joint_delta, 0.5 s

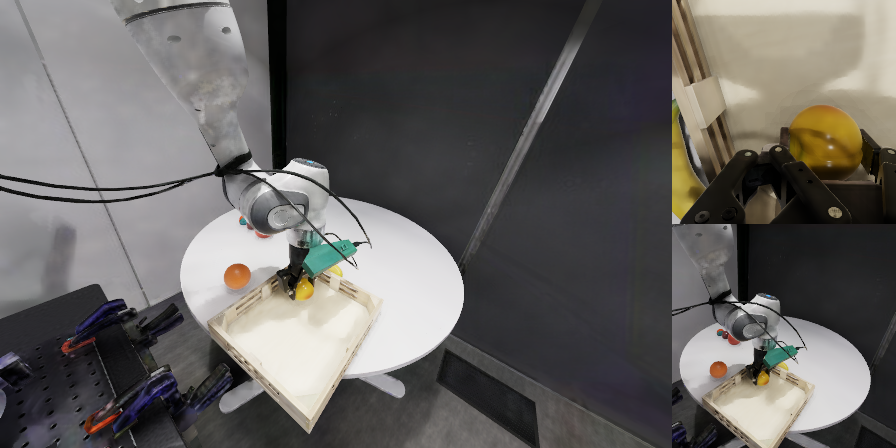R joints -16 31 1 -128 -1 159 -94, 514 -136 32, -1 0 -100, -99 17 1, 55. Camera 194 -424 476, 74 48 -47, 58 -80 11

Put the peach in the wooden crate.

R505518498523498498500460
